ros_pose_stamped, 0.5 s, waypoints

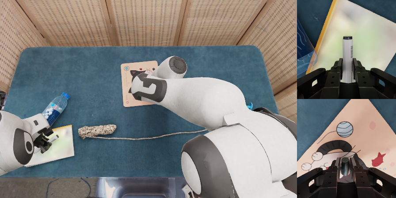R 633 10 33, 20 29 -94, -81 58 0, 17. L 308 447 41, -1 0 -100, -73 -69 1, 16. Camera 206 -7 868, 39 2 -92, 8 -100 1
right_pose: {position: {x: 0.6332, y: 0.0099, z: 0.0335}, orientation: {x: -0.451, y: 0.874, z: 0.083, w: 0.160}}
right_gripper: {position: 0.0168}
left_pose: {position: {x: 0.3082, y: 0.4471, z: 0.0413}, orientation: {x: 0.919, y: -0.395, z: -0.005, w: 0.001}}
left_gripper: {position: 0.0161}

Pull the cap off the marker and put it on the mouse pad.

right_pose: {position: {x: 0.6295, y: 0.0087, z: 0.0312}, orientation: {x: -0.450, y: 0.875, z: 0.085, w: 0.156}}
right_gripper: {position: 0.0000}
left_pose: {position: {x: 0.3087, y: 0.4468, z: 0.0414}, orientation: {x: 0.918, y: -0.396, z: -0.005, w: 0.001}}
left_gripper: {position: 0.0002}
